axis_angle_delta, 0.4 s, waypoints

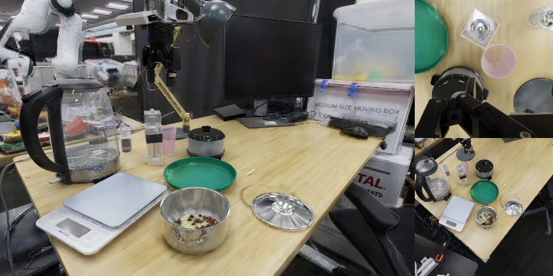R 677 0 221, -2 5 -100, 25 97 4, 89. Camera 142 -441 290, 84 44 -32, 47 -88 3

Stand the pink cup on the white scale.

position: 1.0 0.1 -13.2; rotation: -0.75 -0.38 -0.54 3.5
